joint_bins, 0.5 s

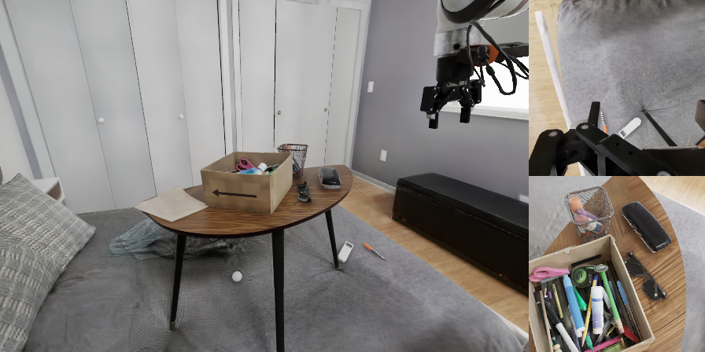R joints -13 -28 -3 -136 -9 105 7, 367 -140 200, -4 -10 -99, 33 94 -10, 88. Camera 32 611 298, 82 -49 -30, -52 -85 -3

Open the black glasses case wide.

132 156 138 146 135 137 153 255
